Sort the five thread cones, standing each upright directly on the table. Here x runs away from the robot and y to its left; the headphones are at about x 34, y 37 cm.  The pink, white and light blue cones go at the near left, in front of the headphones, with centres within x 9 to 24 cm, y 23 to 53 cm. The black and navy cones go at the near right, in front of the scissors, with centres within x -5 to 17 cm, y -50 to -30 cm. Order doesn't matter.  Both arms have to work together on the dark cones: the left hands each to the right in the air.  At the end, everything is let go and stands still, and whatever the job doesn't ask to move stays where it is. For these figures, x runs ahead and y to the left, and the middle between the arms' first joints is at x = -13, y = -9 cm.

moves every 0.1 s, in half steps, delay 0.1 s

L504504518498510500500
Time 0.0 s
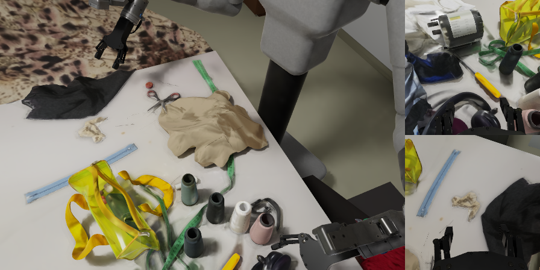C553 R423648432451559436420500560072e523637505 L535652283422560483475496597072e625632362

L507508536498520502500
L512512543498524502500
L514512541498522502500e548474496
L514512541498522502494e552468493
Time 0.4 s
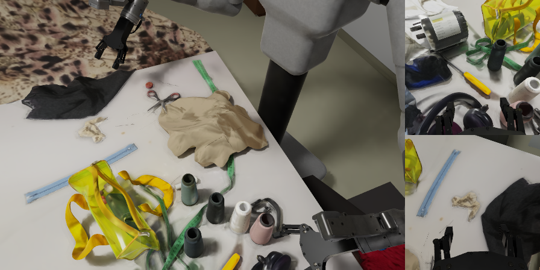C553 R423648432451559436420500560072e523637505 L536653289419558492487497599072e628631363

L516520543498524498494
L512518541500522500495
L509514537498520500500e533472491
L509512533498518500500e539464487
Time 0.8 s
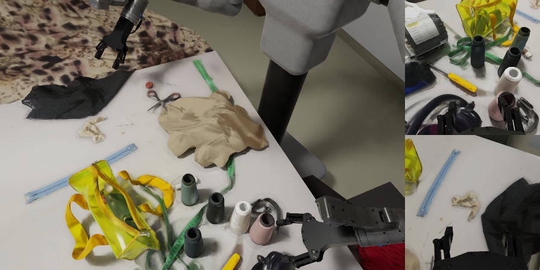C553 R423648432451559436420500560072e523637505 L538655298418557504504498600066e635627362

L513516529500516498500
L510514525500514500500
L508508525500514502500e523472488
L506508524500512500500e529464483
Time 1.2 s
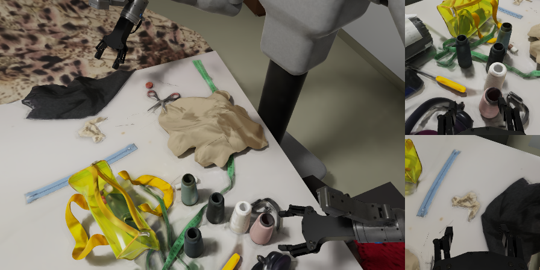C553 R423648432451559436420500560072e523637505 L539656305418555514517499599066e641621360

L510514519498510496500
L505508514500506500500
L503504512500506500500
L503504514500506500500e519468484
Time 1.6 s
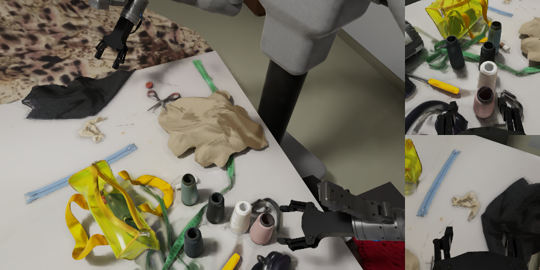C553 R423648432451559436420500560072e523637505 L540658308419555519523500597066e644617358

L503506512500506500500e520462480
L509512513500508498495
L505508514500508500495
L503504510
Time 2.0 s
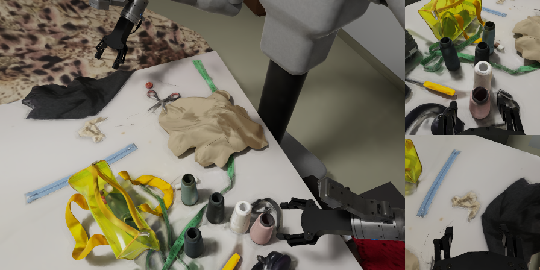C553 R423648432451559436420500560072e523637505 L541658310419554523527500596063e647612355

L502502504e509480489
Le509480489
L504506502
L500504502
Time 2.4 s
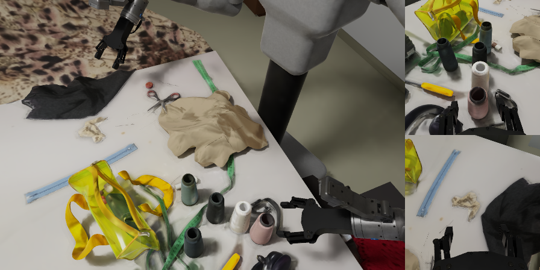C553 R423648432451559436420500560072e523637505 L541658311419554524529500596061e648610354

hold
hold
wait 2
L488520503
L478540506
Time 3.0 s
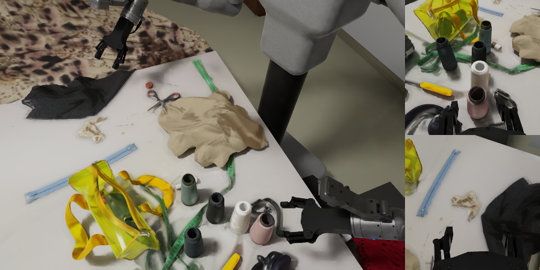C553 R423648432451559436420500560072e523637505 L541659311420554524529500596061e647611354

L473554512
L469556513
L473548510502500500492e479514492
L477540508500500500492e481510492
